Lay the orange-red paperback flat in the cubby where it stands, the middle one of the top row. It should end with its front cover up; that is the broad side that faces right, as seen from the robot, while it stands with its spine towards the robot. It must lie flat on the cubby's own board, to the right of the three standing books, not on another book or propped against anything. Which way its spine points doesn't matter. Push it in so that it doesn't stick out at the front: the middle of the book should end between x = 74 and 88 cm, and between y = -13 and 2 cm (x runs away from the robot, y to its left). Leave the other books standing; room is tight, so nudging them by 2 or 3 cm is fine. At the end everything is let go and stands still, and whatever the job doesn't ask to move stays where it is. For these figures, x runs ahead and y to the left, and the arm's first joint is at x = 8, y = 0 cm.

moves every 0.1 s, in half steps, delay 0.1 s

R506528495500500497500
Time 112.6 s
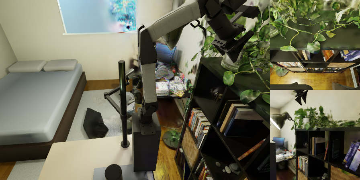C534 R598562395576564508508502400074

R514558491502500496500
R523610481503500495491
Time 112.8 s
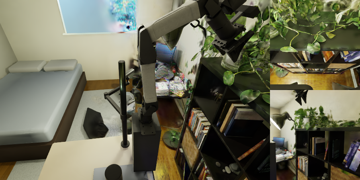C534 R598564395578563507508502400074

R536644475505500493491
R551660474505498488493
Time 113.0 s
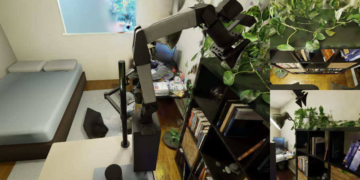C534 R598576392577564507506503400063

R562654478505494481500
R566642479507494474492
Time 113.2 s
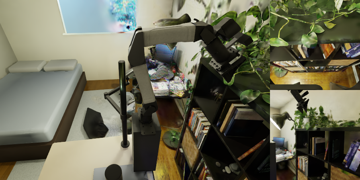C534 R600591390576565507505505400058

R567632478506494469500
R566630477506494466491
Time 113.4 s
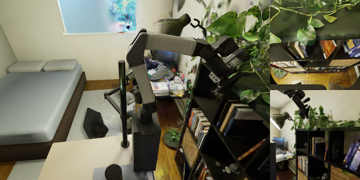C534 R603604388578562508505507400052

R566632477505494468500
R566644477506492472491
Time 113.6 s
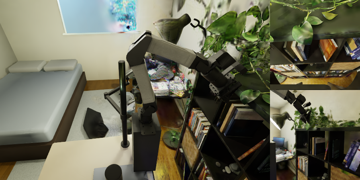C534 R607615386582556509505508400046

R561650476505492475500
R559644474504494473492
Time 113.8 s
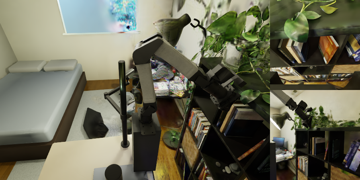C534 R610625384583555510505510401044

R558634473503494472500
R561622468501494470495
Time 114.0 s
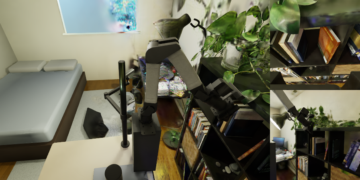C534 R614643381584552511506512401037

R563612463501494470500
R562604459501494470500
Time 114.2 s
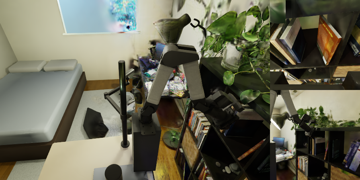C534 R618655378586549512506513401038

R568594457501494470500
R580580452500494469500
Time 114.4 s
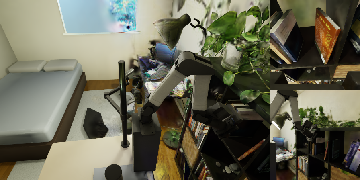C534 R621666375587547513506515401038

R582574448500494469500
R567570455500494474500
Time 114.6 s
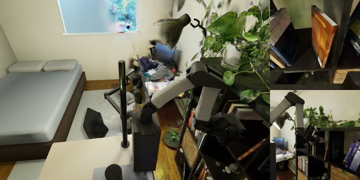C534 R629672370591540513507515401038

R549572462500494482500
R529564476501494489500
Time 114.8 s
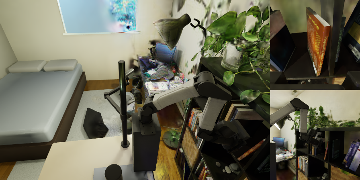C534 R635678366593535513508514401038

R517558483502494493500
R501542494
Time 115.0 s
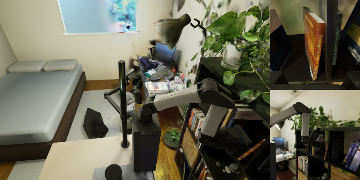C534 R638681364594531513509514401038

R491532502
R484526506504496505500
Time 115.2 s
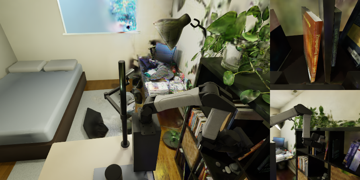C534 R639682363594530514510513401038

R484528506504498505500
R483530504502498506500
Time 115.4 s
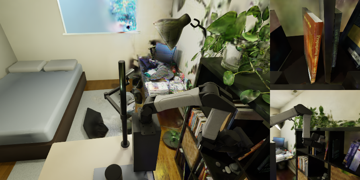C534 R639681364594529514511513401038

R483530504502498506500
R483528504504498507500
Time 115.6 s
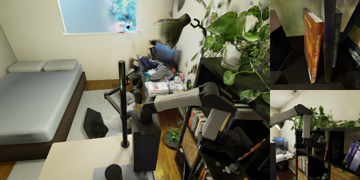C534 R639682364594530515511514402038

R487520503
R493510501
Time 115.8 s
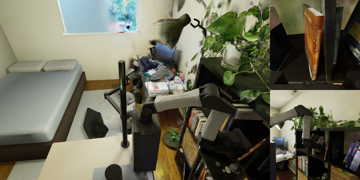C534 R638684364594531515511514402038

R496506501
R494506502
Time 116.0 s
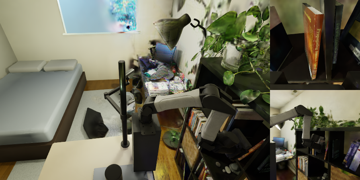C534 R638684364594531516511515402038

R496506501
R496506501
R496506501
R496506501
R496506501
R496506501
R496506501
R496506501
R505516503498500501500
R517528504497498500500
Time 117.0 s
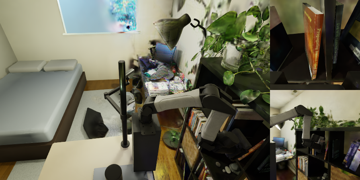C534 R638684364594531516512515402038

R532542507495496497500
R547546510494494492500
